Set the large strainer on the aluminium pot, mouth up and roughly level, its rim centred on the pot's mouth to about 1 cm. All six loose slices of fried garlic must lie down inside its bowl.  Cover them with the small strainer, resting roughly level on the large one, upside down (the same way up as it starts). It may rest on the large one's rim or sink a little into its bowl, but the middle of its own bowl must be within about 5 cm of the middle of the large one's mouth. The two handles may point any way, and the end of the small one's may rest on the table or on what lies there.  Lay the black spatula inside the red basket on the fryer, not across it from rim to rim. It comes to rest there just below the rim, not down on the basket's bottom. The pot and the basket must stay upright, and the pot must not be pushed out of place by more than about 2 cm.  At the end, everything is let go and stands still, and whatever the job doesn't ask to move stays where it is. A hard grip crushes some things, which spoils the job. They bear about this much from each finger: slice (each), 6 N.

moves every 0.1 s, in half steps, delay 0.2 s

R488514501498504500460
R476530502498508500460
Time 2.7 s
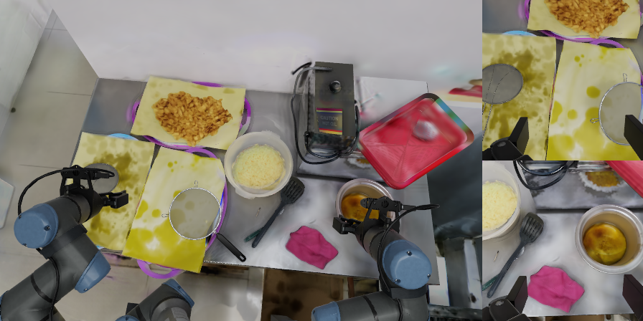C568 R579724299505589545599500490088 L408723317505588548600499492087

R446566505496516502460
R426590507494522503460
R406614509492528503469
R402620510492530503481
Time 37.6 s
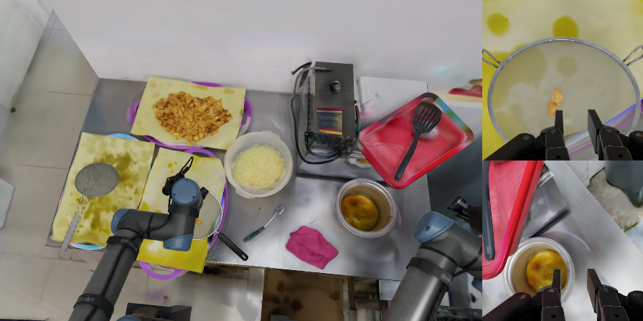C568 R652729306507592539575521437027 L458787327494599510566496575025

L493520655489490495500
L493536653492492497500
L493542651494494497500
L493552649
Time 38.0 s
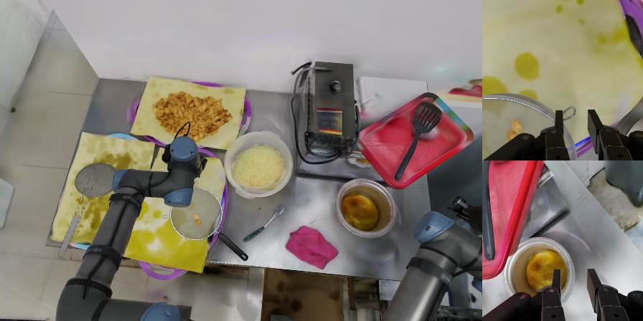C568 R652729306507592539575521437027 L457790355497600504561499579025

L493554649498496498500
L493556649498496498500
L491556650496496498500
L491556650
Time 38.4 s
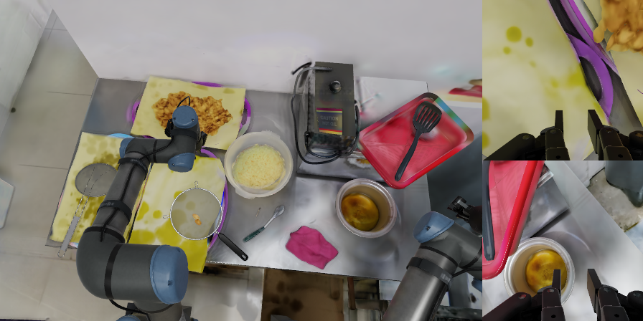C568 R652729306507592539575521437027 L456797379498600503559499580025

L493556649496498498500
L492554641
L493552633496496498500
L494542597
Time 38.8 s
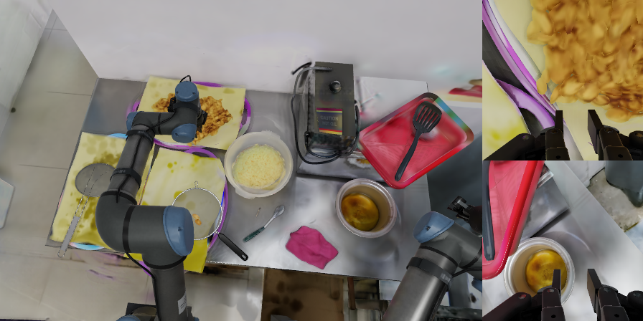C568 R652729306507592539575521437027 L454806406498600501558500581025

L497530569
L497518528
L499508514
L500506500
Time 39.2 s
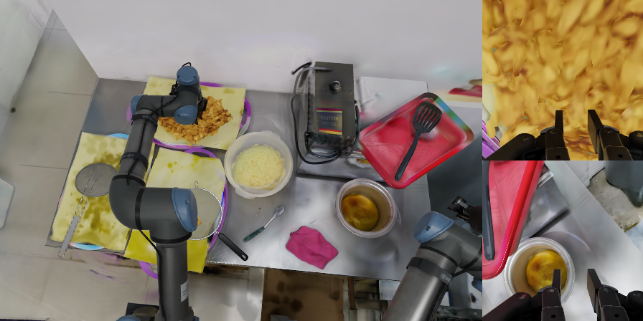C568 R652729306507592539575521437027 L453813423499600499557501582025

L500504500
L500504498
L500504498
L500504500
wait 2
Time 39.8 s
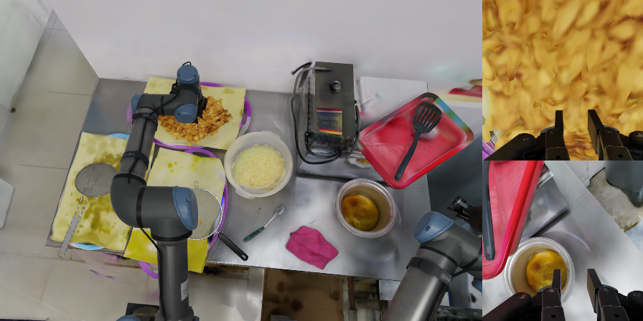C568 R652729306507592539575521437027 L453813424499600499557501582025

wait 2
L500508498
L500514498
L500526500
L500530500
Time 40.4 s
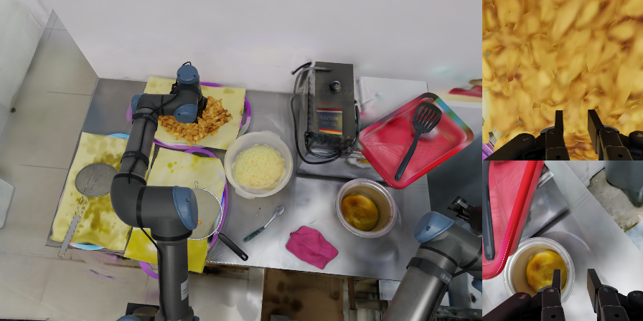C568 R652729306507592539575521437027 L453814424499600499557501582025

L500532500
L500526498
L500516500
L500508498
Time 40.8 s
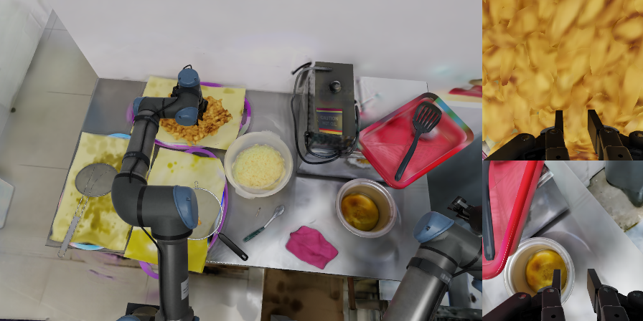C568 R652729306507592539575521437027 L453819424499600499557501582025

hold
hold
hold
hold
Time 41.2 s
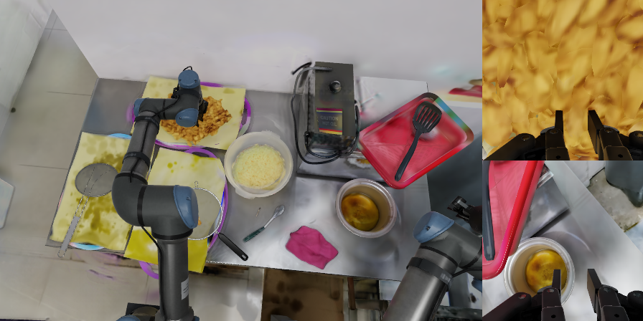C568 R652729306507592539575521437027 L453820424499600499557501582025

L500500500500500500493
L500498500500500500493
L500498500500500500493
hold
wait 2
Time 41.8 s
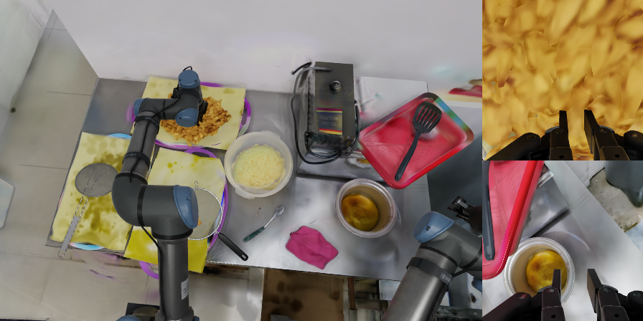C568 R652729306507592539575521437027 L453820424499600499557501582018

L500480498
L500462496
L502438460
L504426423
L506426377
L508434362
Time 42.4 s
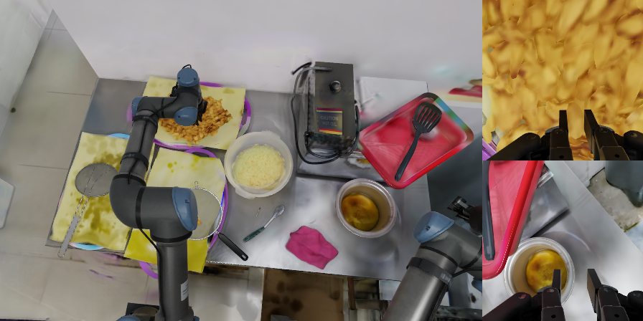C568 R652729306507592539575521437027 L453812417499600498557502582018

L509442348
L511440350
L511440350
L511442350
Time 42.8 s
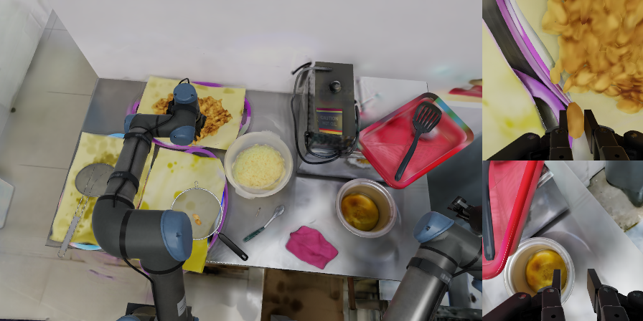C568 R652729306507592539575521437027 L455801391499600499557502582018

L509442350
L511444348
L513454348506498501500
L517464344508498503500
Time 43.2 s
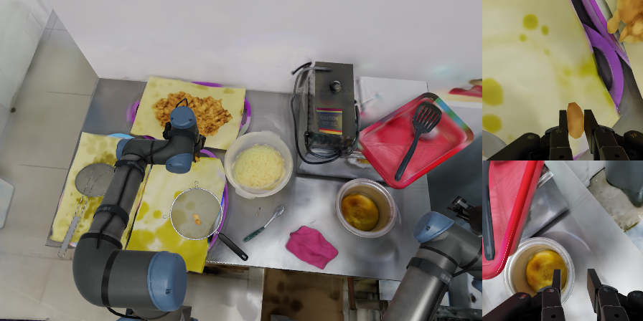C568 R652729306507592539575521437027 L456792367499600499557502582018

L517482344515500505500
L519492345517500506500
L519546369517500506500
L520590398513500507500
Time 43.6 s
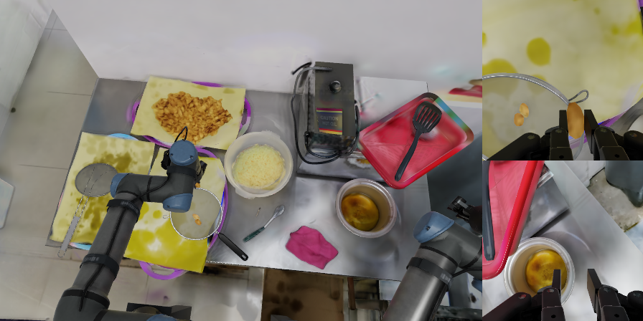C568 R652729306507592539575521437027 L459786338497600504557498582018

L515632444506500503500
L511636471
L505610491
L505578493
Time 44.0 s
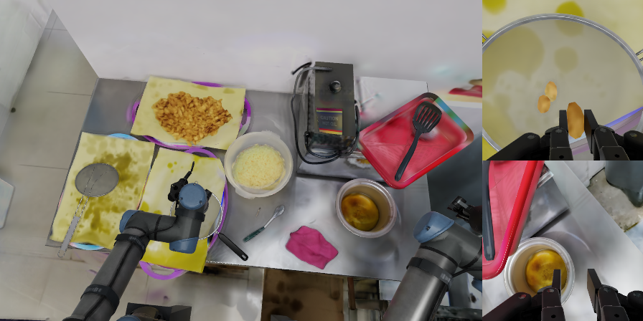C568 R652729306507592539575521437027 L462806322494599512556494582018

L502534498
L502516500
hold
hold
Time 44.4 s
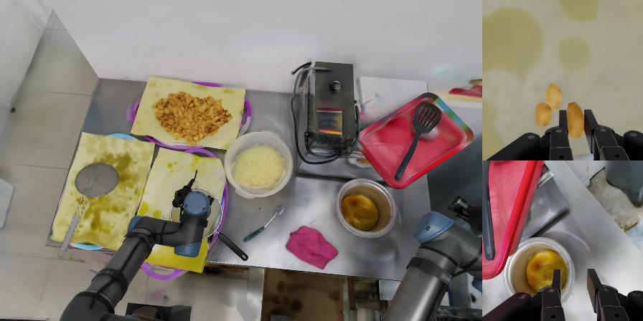C568 R652729306507592539575521437027 L462815321494599511556494582018

L500500500500500500507
L500500500500500500507
L500500500500500500506
hold
L498482502
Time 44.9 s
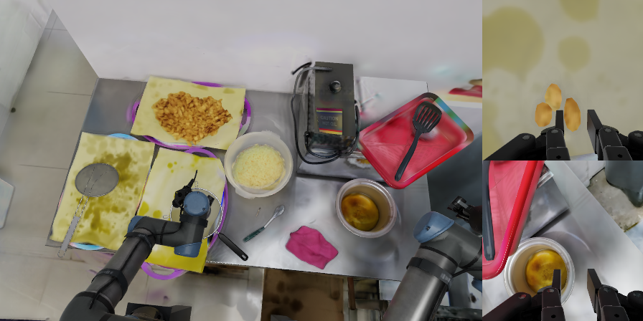C568 R652729306507592539575521437027 L462815321494599511556494582025

L496462502
L492414505
L488382505
L483362534498504498500
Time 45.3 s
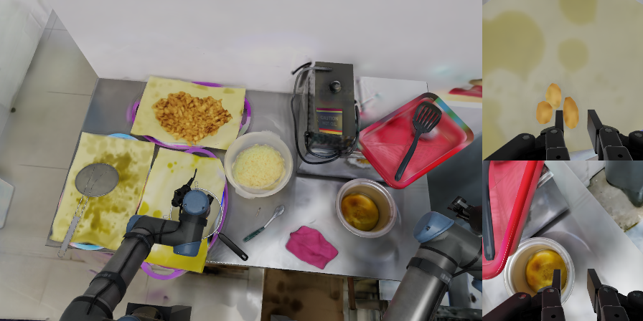C568 R652729306507592539575521437027 L462810321494599511556495582025

L478370559496506498500
L473422607494512497500
L471472634492514497500
L473518655489516495500
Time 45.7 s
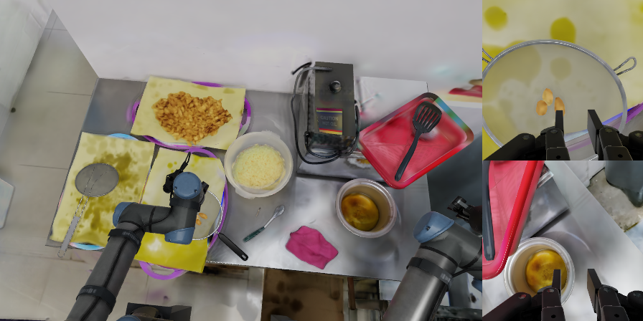C568 R652729306507592539575521437027 L459789328495599510559495581025

L475526655490512497500
L477538653494510497500
L477544653496506498500
L477548651496506498500
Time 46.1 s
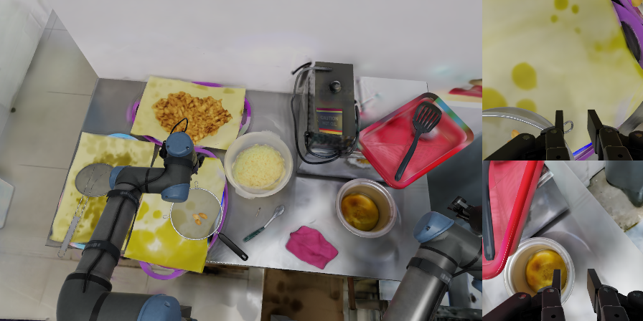C568 R652729306507592539575521437027 L453791358498600504566499575025

L479550653496504500500
L479550649496506498500
L479552651
L477552649496504498500
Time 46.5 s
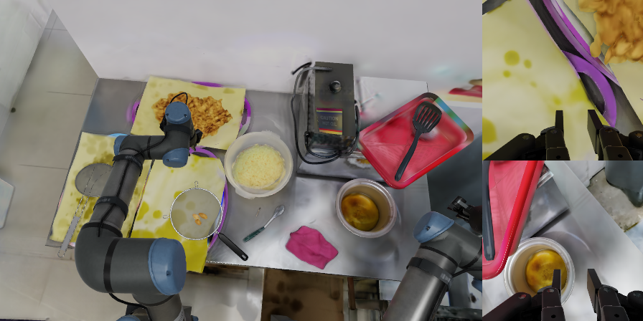C568 R652729306507592539575521437027 L450798383498600502568500573025

L479554651496504500500
L480550643496504498500
L481548635498504498500
L484536600
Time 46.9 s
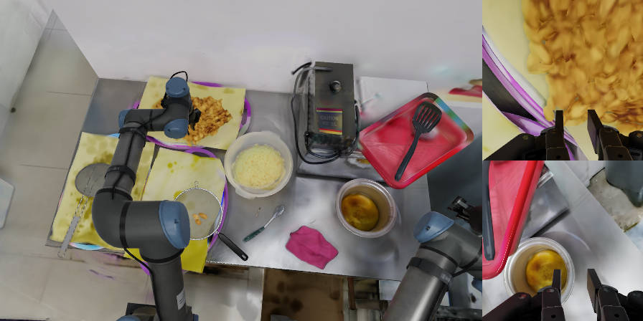C568 R652729306507592539575521437027 L446807410499600500570501571025

L489526573
L495514531
L497508514
hold
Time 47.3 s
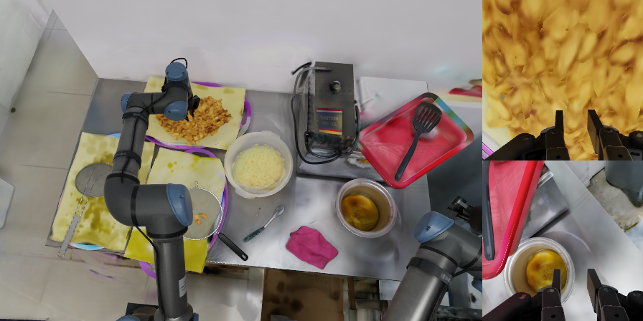C568 R652729306507592539575521437027 L444813428500600499571501571025

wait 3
L500506500
L500514498
L500524498498502500500
L500534498
L498530500
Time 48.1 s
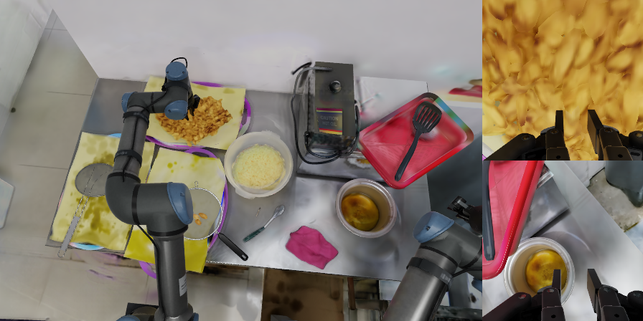C568 R652729306507592539575521437027 L444815428500600499571501570025

L498526500
L500516498
L500510498
hold
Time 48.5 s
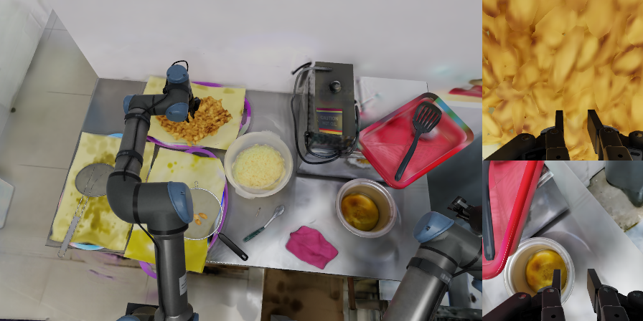C568 R652729306507592539575521437027 L443820428500600499571501570025

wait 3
L500502500500500500491
L500502500500500500491
L500502500500500500491
hold
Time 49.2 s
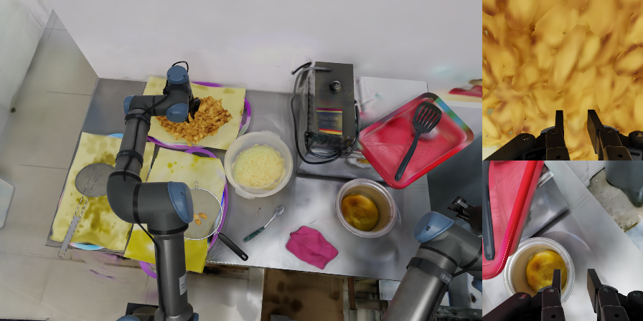C568 R652729306507592539575521437027 L443820428500600498571501570017

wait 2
L500482498
L501460494
L507436453
L512420416
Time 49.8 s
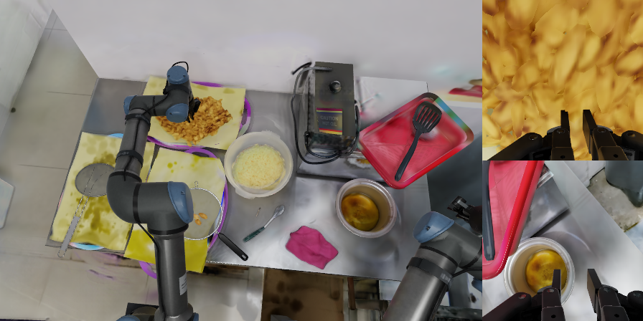C568 R652729306507592539575521437027 L443819427500600498571502570015

L519424369
L522432355
L524436343
L523434347
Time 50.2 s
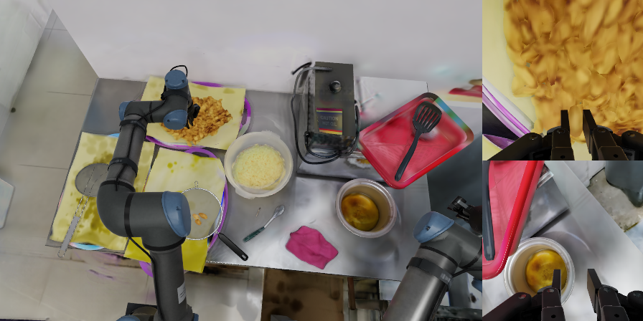C568 R652729306507592539575521437027 L446808411500600498571502570015

L523434345
L523436347
L524438343
L522440343
